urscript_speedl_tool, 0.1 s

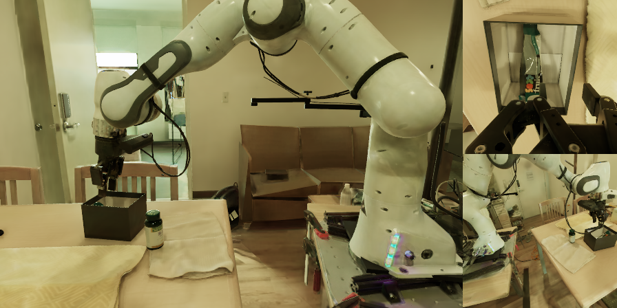R -369 293 772, -15 99 2, -12 0 -99, 48. Camera 447, 0 23 97, 100 0 0

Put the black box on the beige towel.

speedl(in_tool([0.011, 0.027, 0.000, -0.01, 0.19, 0.00]), a=5)
rq_move(115)
